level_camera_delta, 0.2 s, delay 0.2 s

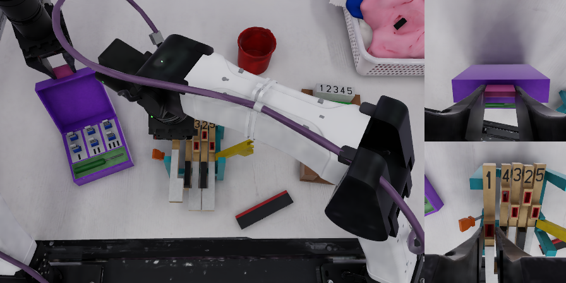R -64 567 265, -1 92 38, 100 2 -1, 13. L -297 555 401, -7 99 15, 92 1 39, 34. Camera 699, 1 92 40, 100 -1 0

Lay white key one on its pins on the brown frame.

R536428496499501499487 L530479430513500505497
